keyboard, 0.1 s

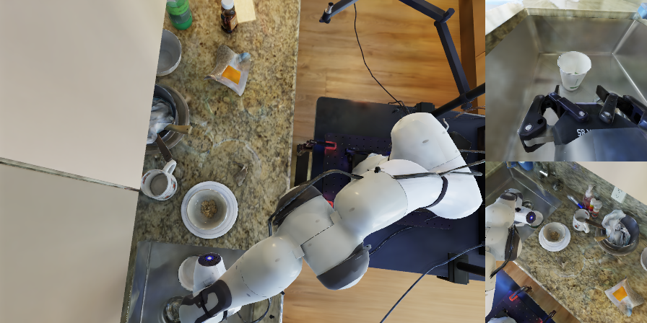R -132 1096 -418, -10 57 -81, -99 -2 11, 88. Camera 1181, 0 99 16, 100 0 0

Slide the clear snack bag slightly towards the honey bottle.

> d4 r14 w16 i1 q3 j2
